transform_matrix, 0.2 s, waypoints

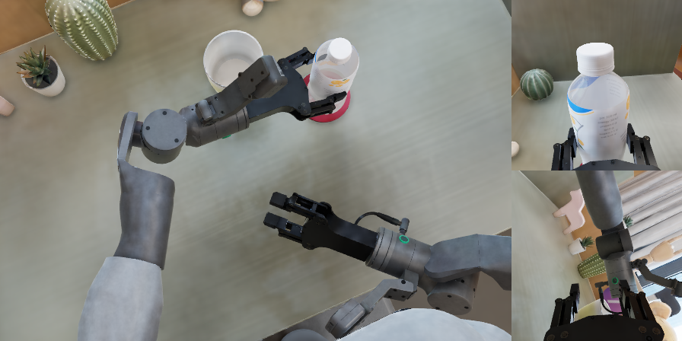R 258 -28 154, 70 71 -1, 29 -28 92, 50. L 409 -177 139, 0 -98 -18, -100 -1 0, 59. Camera 173 40 1038, 16 -7 -98, -40 -92 0
right matrix: -0.649 0.291 0.703 0.258 0.646 -0.278 0.711 -0.028 0.402 0.915 -0.007 0.154; gripper: 0.050
left matrix: 0.004 -1.000 0.005 0.409 -0.177 -0.005 -0.984 -0.177 0.984 0.003 -0.177 0.139; gripper: 0.059

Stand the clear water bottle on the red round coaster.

right matrix: -0.648 0.295 0.703 0.258 0.644 -0.282 0.712 -0.027 0.408 0.913 -0.007 0.154; gripper: 0.051
left matrix: -0.009 -1.000 0.011 0.410 -0.173 -0.009 -0.985 -0.178 0.985 -0.011 -0.173 0.133; gripper: 0.019
